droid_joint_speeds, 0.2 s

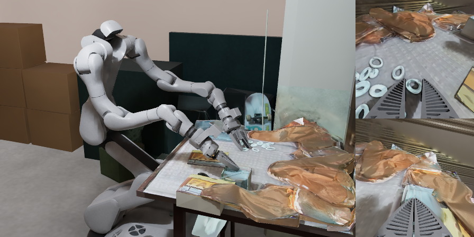R joints -61 8 -1 -102 -26 -54 13, 712 -210 87, 84 -3 -55, 7 -98 16, 0. L joints 50 34 22 -85 -20 42 -27, 678 180 19, 61 -42 -67, -57 -82 0, 38. Camera 976 -1663 851, -33 88 -34, 94 35 0

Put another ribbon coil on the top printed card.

[0.02, -0.01, -0.02, -0.06, -0.01, -0.08, 0.02, 1.00, 0.10, 0.04, -0.09, -0.32, -0.05, 0.22, 0.07, 0.72]
